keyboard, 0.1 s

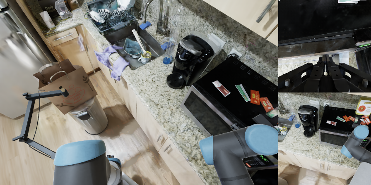R 432 637 154, 41 89 23, 48 0 -88, 1. Camera 917, 0 86 51, 100 0 0

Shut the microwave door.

> d1 w1 x1
